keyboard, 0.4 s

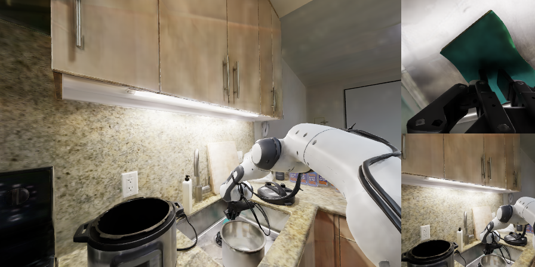R 193 565 914, -7 98 17, -91 0 -41, 16. Camera 588, 0 -1 100, 100 2 0

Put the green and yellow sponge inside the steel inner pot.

> s22 k1 l1 x1
